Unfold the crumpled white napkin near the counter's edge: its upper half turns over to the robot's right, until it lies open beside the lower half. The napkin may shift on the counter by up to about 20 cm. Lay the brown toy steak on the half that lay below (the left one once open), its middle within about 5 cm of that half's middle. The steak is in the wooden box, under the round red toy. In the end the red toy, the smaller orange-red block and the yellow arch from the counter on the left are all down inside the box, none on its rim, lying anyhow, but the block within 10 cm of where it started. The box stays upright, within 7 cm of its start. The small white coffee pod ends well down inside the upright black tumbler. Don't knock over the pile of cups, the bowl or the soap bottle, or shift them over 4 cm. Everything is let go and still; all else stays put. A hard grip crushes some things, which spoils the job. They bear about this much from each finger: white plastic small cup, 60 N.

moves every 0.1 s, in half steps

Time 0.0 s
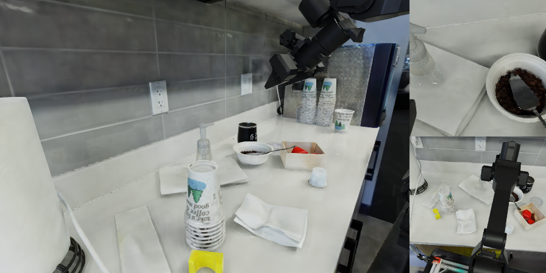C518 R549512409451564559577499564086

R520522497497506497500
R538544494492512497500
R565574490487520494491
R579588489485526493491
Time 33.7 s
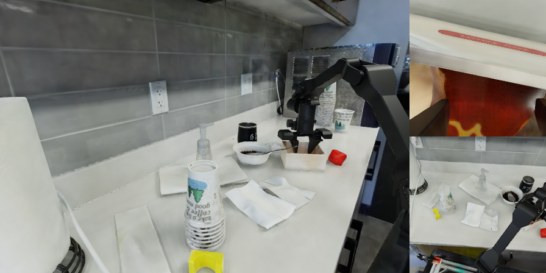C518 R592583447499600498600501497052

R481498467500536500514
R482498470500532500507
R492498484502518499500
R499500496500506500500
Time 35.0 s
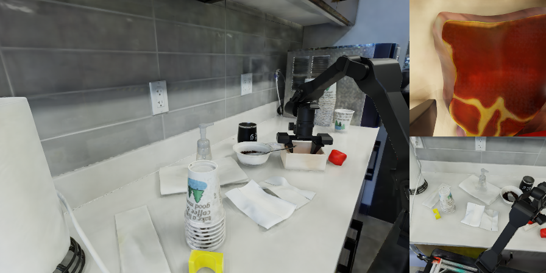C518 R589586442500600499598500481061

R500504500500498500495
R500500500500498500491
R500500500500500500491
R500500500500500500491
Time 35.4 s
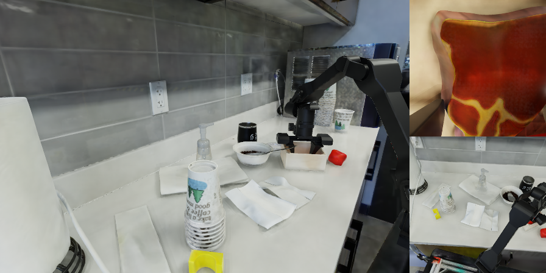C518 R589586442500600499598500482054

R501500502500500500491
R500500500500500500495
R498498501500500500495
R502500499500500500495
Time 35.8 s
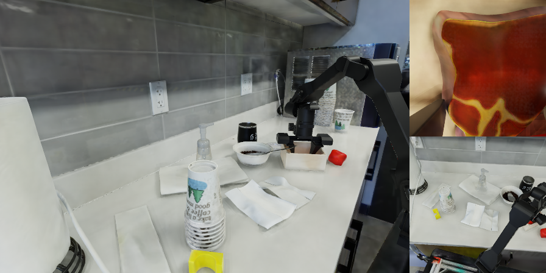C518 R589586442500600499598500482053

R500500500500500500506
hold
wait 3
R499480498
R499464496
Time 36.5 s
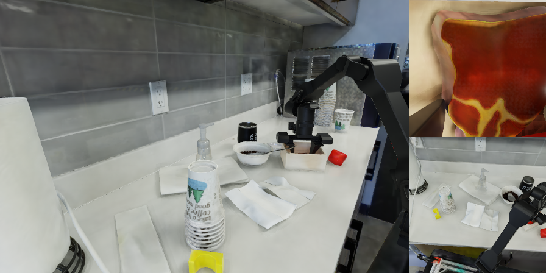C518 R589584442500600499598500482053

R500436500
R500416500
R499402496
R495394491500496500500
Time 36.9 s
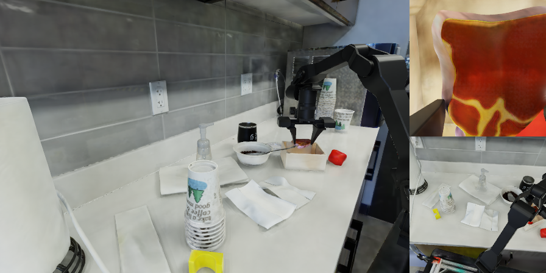C518 R589567442500600499598500482053

R482412468500486500500
R467436446499478498500
R450468420499468498500
R439488401497460499500
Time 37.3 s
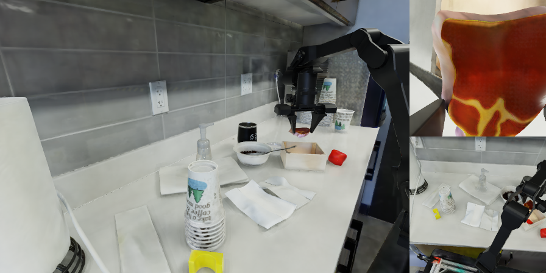C518 R581555430501600498600499499053

R433500391498456501500
R431502392500454500500
R428508395499454498500
R426514400499454498500
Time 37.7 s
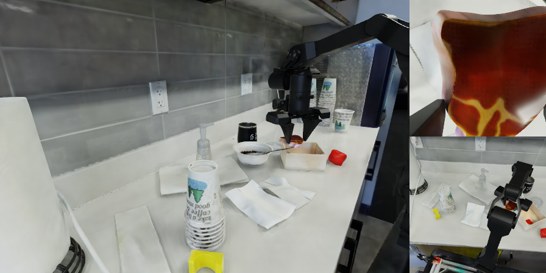C518 R567556408502600498595499531053

R424524403501456497500
R421530406503454497500
R418536409502454495500
R418542414502454495500
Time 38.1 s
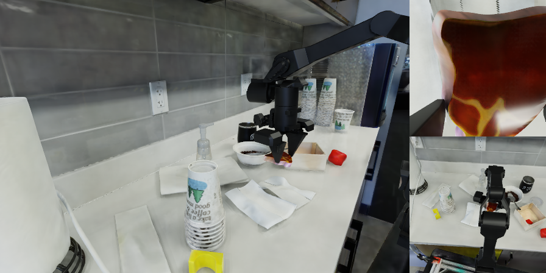C518 R551562390504600500580496560053

R422546418505456496500
R423546422503458497500
R444546442503470497500
R464546460501482497500
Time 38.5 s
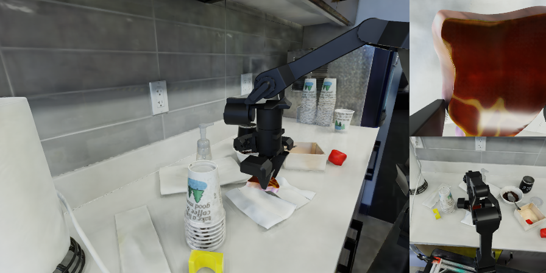C518 R538572376506600504562493578053

R478548476500492500500
R481548479500494500500
R488544485
R491540488
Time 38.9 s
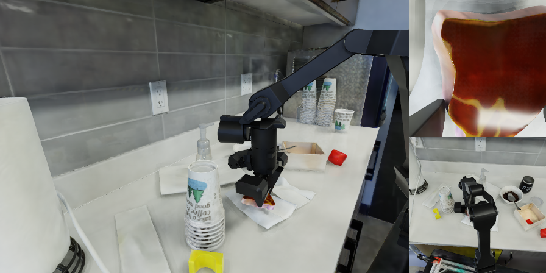C518 R535581372506600504559493580053

R497524497500502500514
R500508500500502500512
R500500500500500500507
hold
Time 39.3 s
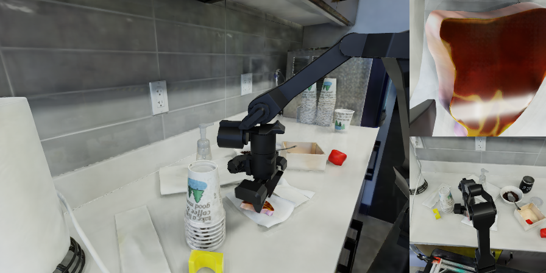C518 R534583372506600504560493580064

hold
hold
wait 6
R500476500
R497452499
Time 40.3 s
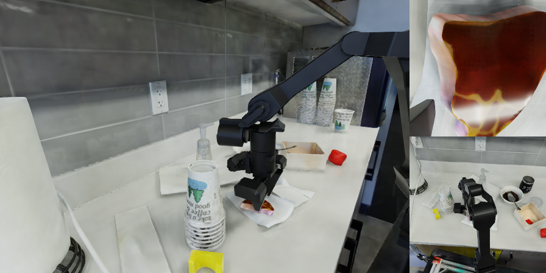C518 R534580372506600505560493580065

R498424479497484499500
R498408462495470498500
R497406437492450497500
R498414422490438495500
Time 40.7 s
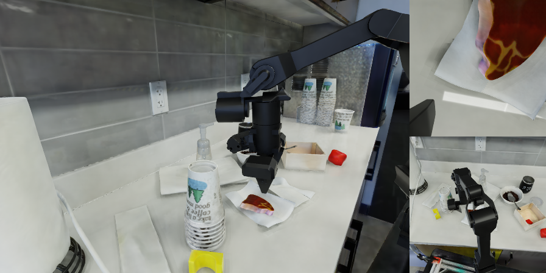C518 R534562363508600502538495592065

R493434413493426492500
R485448409495420491500
R472472410500412489500
R460490411505404490500
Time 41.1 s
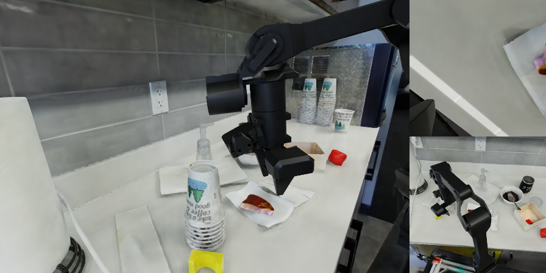C518 R529553345512599505481498598065

R440502422509400490500
R427502432511400494500
R414514447511406496506
R406526456513408495506
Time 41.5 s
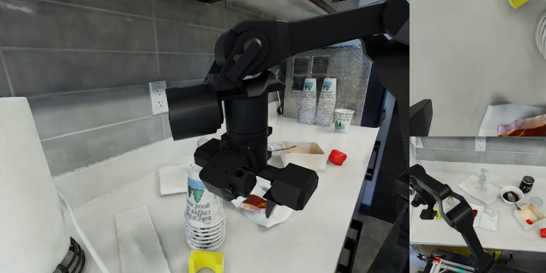C518 R514556331508598518423495563070

R411536468512420493509
R418540476512430493506
R441532486507452495506
R460522492505466496500
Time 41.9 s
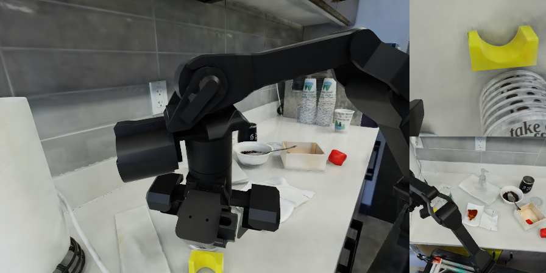C518 R500563327502597526403496524078

R481510496504484499500
R493504498
hold
hold
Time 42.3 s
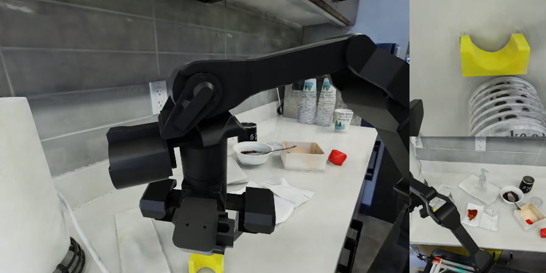C518 R498564326501596527402496519079

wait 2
R495522504499500496500
R491542510
R489562515497500493500
R489572517497500493500
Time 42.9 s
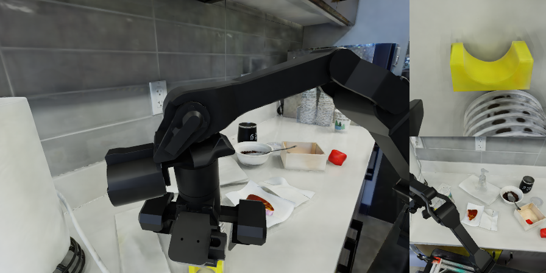C518 R496572329505596526402499520079

R493564515498500494500
R499556513
R499540509
R499532509
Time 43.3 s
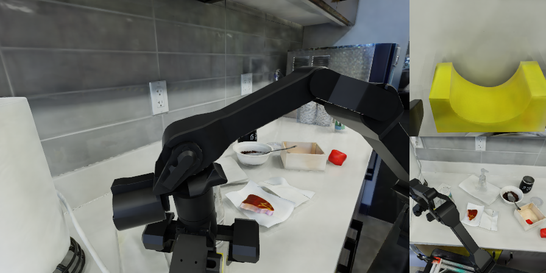C518 R496583331506597525402501520079

R500516504500500500478
R501506502500500500478
R500500500500500500490
hold
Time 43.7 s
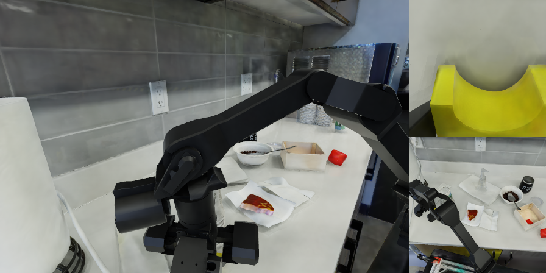C518 R496584332507597525402501520060

hold
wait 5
R500474494501498502500
R499448485
R508418482500504506500
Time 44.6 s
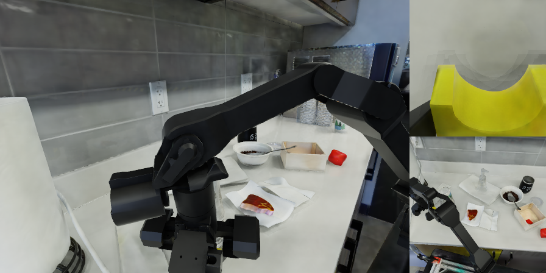C518 R496578330505597525402500519060

R521400481499510509500
R550402490493524509500
R570410499488534507500
R588430518485548506500
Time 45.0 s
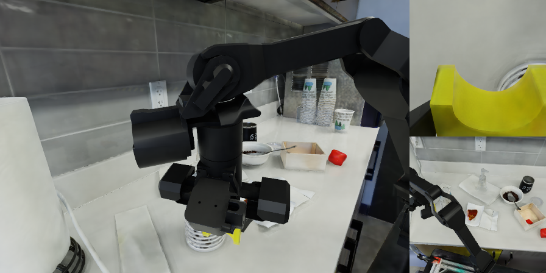C518 R507559328504598520407497537060

R593442531485556506500
R594460550487570505500
R593472563487578505500
R592482578489584504500
